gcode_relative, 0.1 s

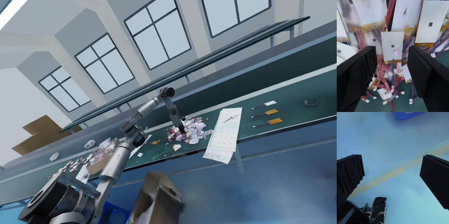R 494 -392 -382, 27 2 -96, 2 -100 -2, 72. L 838 468 43, -1 -1 -100, -84 -54 1, 41. Base. Head 41 34. Camera 359 15 517, 63 65 -42, 49 -76 -43

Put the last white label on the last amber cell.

T2 G91 G1 X0.3 Y-0.2 Z1.2 A-0.1 B-0.1 C0.0 S40.8
